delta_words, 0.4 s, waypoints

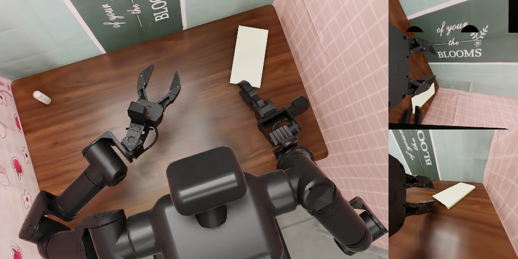R 171 1305 336, -43 55 72, 27 84 -48, 38. L -88 1136 347, 28 21 93, 96 0 -29, 70. Camera 1353, 0 99 15, 100 0 0

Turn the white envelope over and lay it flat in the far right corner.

R right 11 up 25 near 19 tipaway 0 open 1 L tipaway 0 open 1
